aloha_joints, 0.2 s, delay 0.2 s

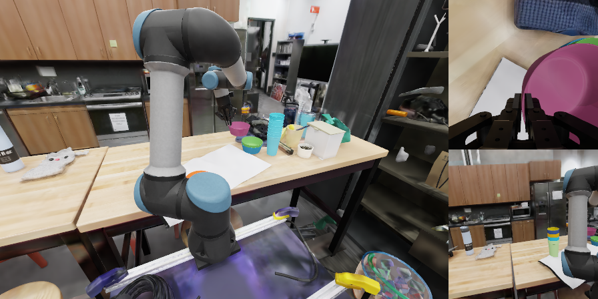R joints -219 -71 93 -111 -104 3, 514 -316 158, -17 -18 -97, -64 -72 25, 4. Camera -360 127 520, 79 -38 -48, -43 -90 0
[-3.815, -1.232, 1.622, -1.941, -1.818, 0.055, 0.05]

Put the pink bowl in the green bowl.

[-3.942, -1.209, 1.725, -2.102, -1.821, -0.076, 0.00]
